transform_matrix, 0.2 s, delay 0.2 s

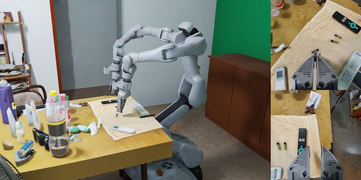R 504 -288 75, 21 1 -98, 1 -100 0, 53. L 534 65 56, 14 -17 -98, -77 -63 0, 8. Camera 1009 1688 827, -32 -88 -34, -94 34 0
right matrix: 0.979 0.014 0.206 0.504 0.013 -1.000 0.006 -0.288 0.206 -0.003 -0.979 0.075; gripper: 0.053
left matrix: 0.616 -0.775 0.141 0.534 -0.756 -0.632 -0.169 0.065 0.220 -0.003 -0.975 0.056; gripper: 0.008

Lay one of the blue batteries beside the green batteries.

right matrix: 0.978 0.014 0.206 0.504 0.013 -1.000 0.005 -0.288 0.206 -0.002 -0.979 0.074
left matrix: 0.808 -0.561 0.181 0.508 -0.549 -0.828 -0.114 0.012 0.213 -0.007 -0.977 0.054; gripper: 0.004
